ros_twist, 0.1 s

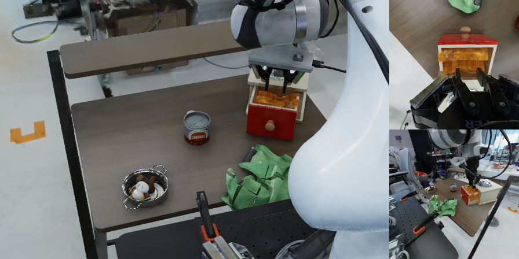R 641 -108 123, 13 -5 -99, 44 90 1, 38. Camera -364 319 898, 74 -17 -65, -22 -98 0

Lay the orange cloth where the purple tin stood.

twist: {linear: {x: 0.000, y: 0.000, z: 0.000}, angular: {x: 0.00, y: 0.00, z: 0.00}}
gripper: {position: 0.039}
